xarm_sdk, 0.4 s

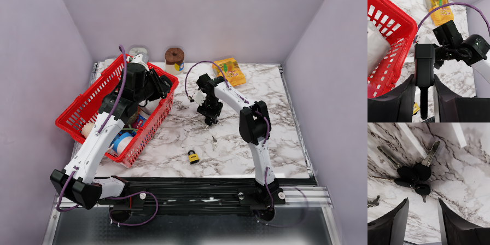R 381 -122 37, 0 0 -100, 88 -48 1, 44. L 340 116 332, 78 -43 -45, -10 -81 58, 24. Camera -151 56 973, 47 -2 -88, 0 -100 2
right.set_servo_cartesian([381.5, -122.0, 37.0, 179.7, 0.0, 61.5])
right.set_gripper_position(360)
left.set_servo_cartesian([340.1, 115.9, 331.9, 127.9, -42.4, 33.7])
left.set_gripper_position(195)

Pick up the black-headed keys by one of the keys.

right.set_servo_cartesian([376.6, -125.9, 16.8, 180.1, 1.2, 61.9])
right.set_gripper_position(358)
left.set_gripper_position(0)
